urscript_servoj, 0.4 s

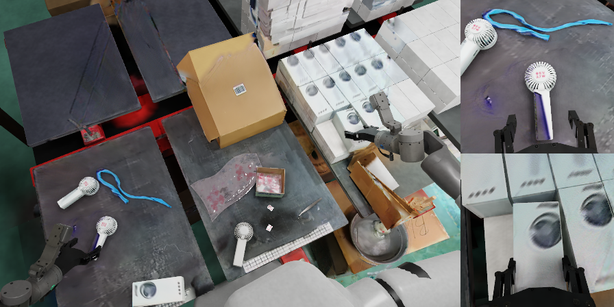R joints 97 102 -116 -98 92 32 -7, 422 -554 114, 64 -9 -76, -14 -99 0, 60. L joints 0 63 -3 -91 -24 37 -57, 448 395 79, 48 -43 -76, -66 -75 0, 72. Camera 121 66 1043, 39 -18 -90, -42 -91 0
servoj([1.6956, 1.7726, -2.0168, -1.7123, 1.5984, 0.5668, -0.1153]) # right
rq_move(44) # right
servoj([0.0050, 1.1033, -0.0464, -1.5842, -0.4123, 0.6398, -0.9935]) # left
rq_move(0) # left

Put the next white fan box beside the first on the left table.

servoj([1.7497, 1.7986, -1.9873, -1.7361, 1.5976, 0.6558, -0.1250]) # right
rq_move(84) # right
